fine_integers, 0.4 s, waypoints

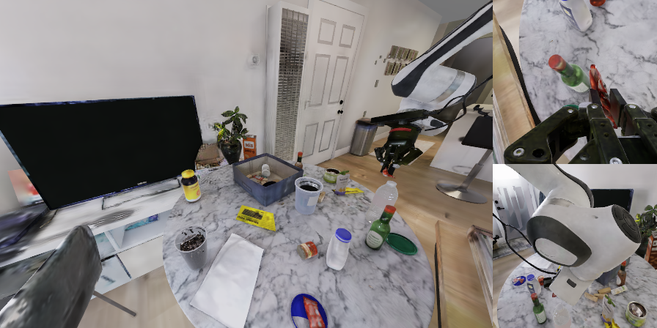R 340 -159 248, 0 62 -78, 85 -41 -33, 17. Camera 331 531 529, 65 -61 -45, -69 -72 -3
33954,-15857,24781,-21990,-12357,-4275,1653

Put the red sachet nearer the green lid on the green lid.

26724,-17500,25629,-16888,-19758,-6841,45
